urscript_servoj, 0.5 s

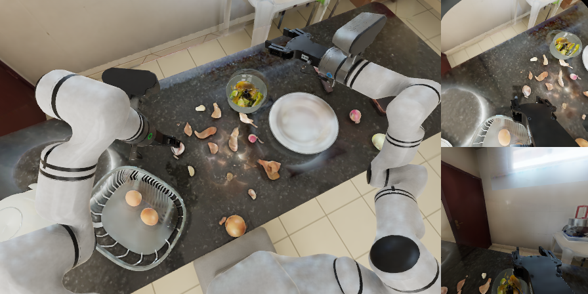R joints 26 82 -51 -104 -118 -73 176, 528 -320 233, 93 26 -26, 27 -96 -1, 62. L joints -98 -83 102 48 109 109 -193, 440 59 110, 20 -12 -97, -52 -85 0, 62. Camera 180 11 645, 32 -15 -93, -43 -90 0
servoj([0.4545, 1.4360, -0.8828, -1.8213, -2.0595, -1.2758, 3.0684]) # right
rq_move(0) # right
servoj([-1.7150, -1.4472, 1.7755, 0.8343, 1.9034, 1.9040, -3.3726]) # left
rq_move(0) # left

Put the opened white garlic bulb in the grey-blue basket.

servoj([-1.7425, -1.4987, 1.7942, 0.7763, 1.9219, 1.8749, -3.3633]) # left
